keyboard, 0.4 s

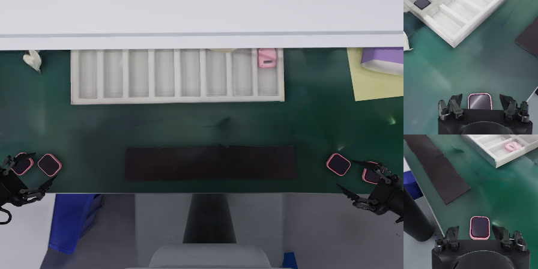R 323 917 -137, -52 79 32, 52 1 85, 65. L -390 910 -120, 35 88 32, 67 1 -74, 72. Camera 967, -2 100 -5, 100 2 0

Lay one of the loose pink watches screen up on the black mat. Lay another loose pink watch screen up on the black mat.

R> d4 w1 e1 L> a7 s4 q1
